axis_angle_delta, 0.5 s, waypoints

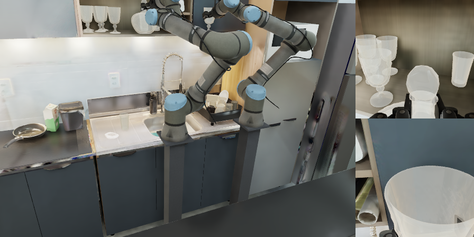R 430 -141 783, 94 -8 -34, -8 -100 0, 64. L 455 288 831, 93 26 -25, 27 -96 0, 30. Camera -1167 737 888, 84 -35 -42, -38 -93 3

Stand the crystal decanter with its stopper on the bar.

right position: 0.0 0.0 0.0; gripper: 2.4
left position: -6.4 17.1 -2.9; rotation: 0.00 0.00 1.00 22.4; gripper: 0.0
